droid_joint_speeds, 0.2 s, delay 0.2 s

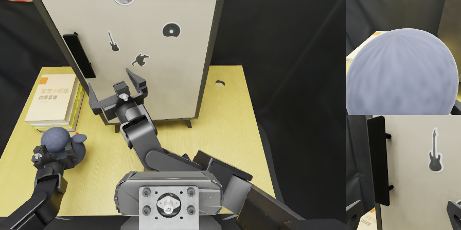R joints -30 -5 64 -105 -4 -39 26, 416 158 482, 84 50 21, 52 -86 -2, 99. L joints -17 -48 -24 107 52 40 15, 349 396 218, 95 22 -20, 22 -97 -1, 75. Camera 61 -1 886, 52 -1 -85, -1 -100 1

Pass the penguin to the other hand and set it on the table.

[-0.04, -0.12, 0.09, 0.23, 0.02, -0.13, -0.24, 0.00, 0.04, 0.14, 0.07, -0.26, 0.07, -0.01, 0.09, 0.64]
